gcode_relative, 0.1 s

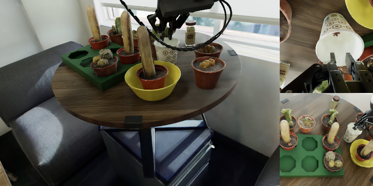R 729 -161 134, 17 29 -94, -87 50 0, 24. Camera 229 -578 379, 52 62 -59, 71 -70 -11

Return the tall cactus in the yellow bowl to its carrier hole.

G91 G1 X-8.0 Y-9.3 Z3.2 A1.6 B1.2 C-0.6 S20.0
